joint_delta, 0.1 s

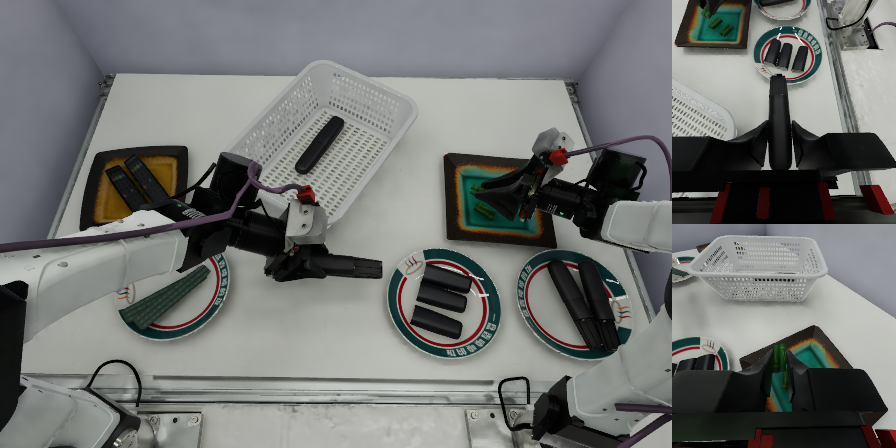R joints -19 106 47 18 -72 -39, 396 -278 95, 53 83 -21, 84 -54 -1, 18. L joints -29 93 50 -7 54 44, 253 19 111, -7 -89 -45, -100 8 1, 35. Camera 1 5 707, 47 -1 -88, -2 -100 1

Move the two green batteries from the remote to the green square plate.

R474538553509500491486 L500500500501500500465
